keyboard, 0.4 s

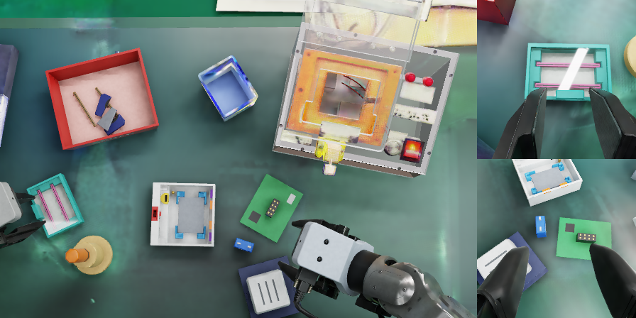R 78 768 6, -69 67 28, 39 1 92, 49. L -270 825 52, 58 76 29, 45 -1 -89, 33. Camera 859, 1 99 15, 100 -1 0

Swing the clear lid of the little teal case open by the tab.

R> x1 L> x1
